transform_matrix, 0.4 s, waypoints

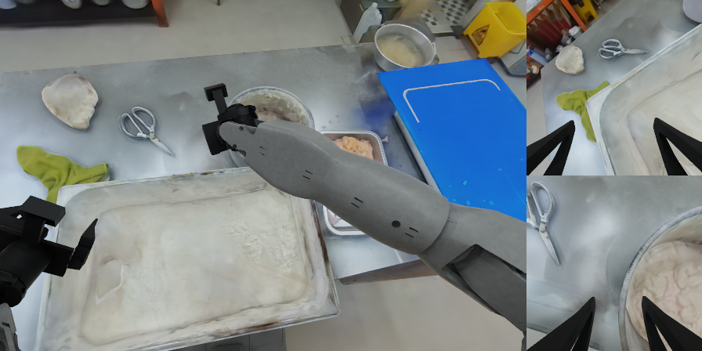R 652 -47 123, 47 17 -87, 31 -95 -1, 53. L 451 239 190, 79 -3 -62, -34 -85 -39, 89. Camera 321 -70 663, 37 -11 -92, -8 -99 8
right matrix: 0.824 0.315 0.471 0.652 0.265 -0.949 0.170 -0.047 0.501 -0.015 -0.866 0.123; gripper: 0.053
left matrix: 0.513 -0.345 0.786 0.451 -0.522 -0.852 -0.033 0.239 0.681 -0.393 -0.618 0.190; gripper: 0.089

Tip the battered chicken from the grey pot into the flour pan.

right matrix: 0.826 0.302 0.476 0.661 0.262 -0.953 0.152 -0.049 0.500 -0.001 -0.866 0.099; gripper: 0.054
left matrix: 0.513 -0.345 0.786 0.451 -0.522 -0.852 -0.034 0.239 0.681 -0.393 -0.618 0.190
